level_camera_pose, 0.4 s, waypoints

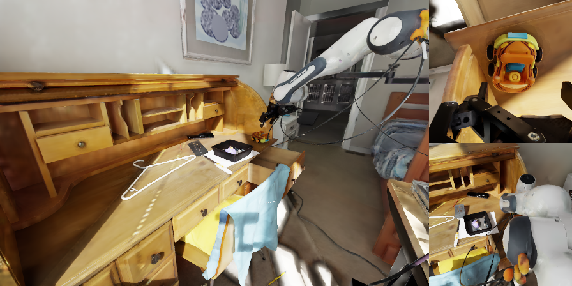R 320 287 1078, -19 92 36, -82 5 -57, 84. Camera 404, -1 35 94, 100 2 0
R580572520481592536418505443084

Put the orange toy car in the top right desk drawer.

R575592529484591539415508447084
